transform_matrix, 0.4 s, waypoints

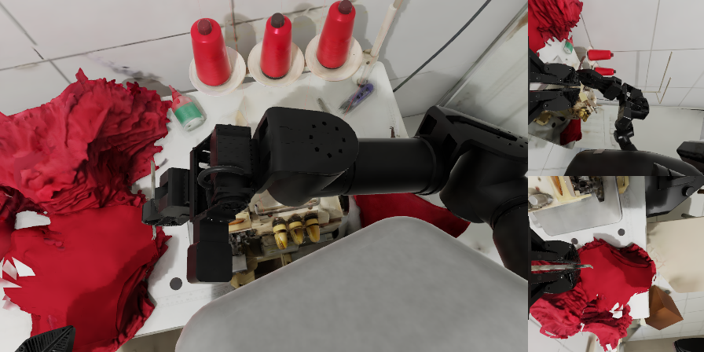R 298 187 226, 0 58 -82, 15 81 57, 7. L 148 291 324, 64 -76 -9, -77 -64 0, 0. Camera 148 31 856, 29 -6 -95, -19 -98 0
right matrix: -0.989 0.148 -0.002 0.298 0.119 0.807 0.579 0.187 0.087 0.572 -0.816 0.226; gripper: 0.007
left matrix: 0.052 -0.766 0.641 0.148 -0.068 -0.643 -0.763 0.291 0.996 -0.004 -0.085 0.324; gripper: 0.000

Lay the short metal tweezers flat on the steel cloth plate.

right matrix: -0.962 0.272 0.012 0.283 0.272 0.955 0.118 0.161 0.020 0.117 -0.993 0.138; gripper: 0.000
left matrix: 0.052 -0.765 0.641 0.149 -0.069 -0.643 -0.762 0.291 0.996 -0.005 -0.086 0.324
